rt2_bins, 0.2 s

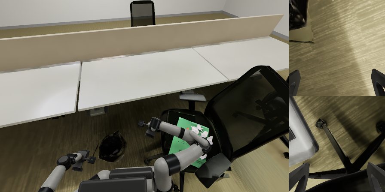R 339 -119 549, 12 13 -98, 92 -38 6, 74. L 174 379 460, 0 -1 -100, -98 17 0, 89. Camera -117 -48 1466, 68 -4 -73, -6 -100 0

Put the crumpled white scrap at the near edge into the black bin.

0 120 109 137 130 130 108 43 128 128 128 128 128 128 3
